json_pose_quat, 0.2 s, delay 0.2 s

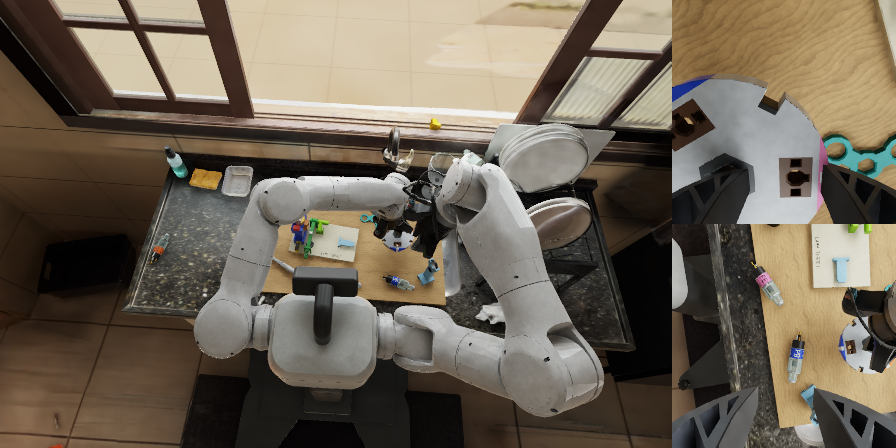R 220 -207 397, 4 24 -97, 99 -17 0, 32. L 397 -179 112, 12 -11 -99, 51 86 -3, 47. Camera -178 -25 1209, 47 2 -88, 6 -100 1
{"right": {"position": [0.220, -0.207, 0.397], "rotation": [0.079, -0.759, -0.639, -0.093], "gripper": 0.032}, "left": {"position": [0.397, -0.179, 0.112], "rotation": [0.075, 0.263, 0.961, -0.038], "gripper": 0.047}}

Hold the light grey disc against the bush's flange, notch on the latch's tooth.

{"left": {"position": [0.396, -0.167, 0.130], "rotation": [0.082, 0.268, 0.957, -0.068], "gripper": 0.001}}
